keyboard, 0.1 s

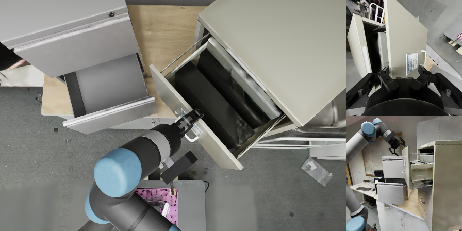R 36 700 96, 49 77 41, -59 64 -49, 85. Camera 1414, 0 99 17, 100 0 0

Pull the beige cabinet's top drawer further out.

> a14 r1 s12 k1 j1
